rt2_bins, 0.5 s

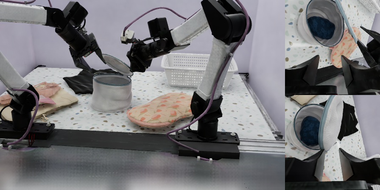R 285 -29 171, 45 79 -41, 82 -18 55, 38. L 215 95 189, 55 -41 -73, 15 -81 57, 56. Camera -948 -181 547, 92 8 -37, 9 -100 1

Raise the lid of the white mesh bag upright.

0 147 115 134 167 187 125 169 131 124 129 183 126 81 63
